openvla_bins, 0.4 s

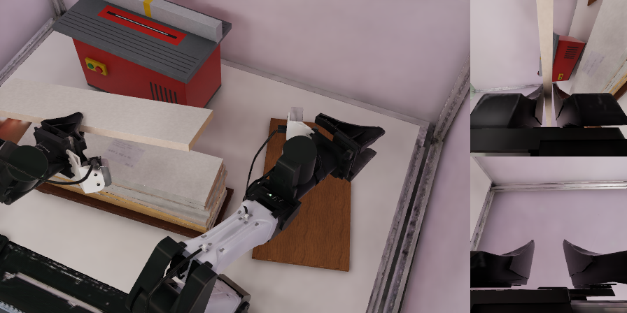R 249 -28 976, 72 -56 41, 1 -58 -81, 59. L -281 -57 944, 58 -51 64, 3 80 60, 15. Camera 1073, 0 -58 -82

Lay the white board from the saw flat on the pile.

128 128 128 128 128 128 185 130 149 151 133 128 128 0
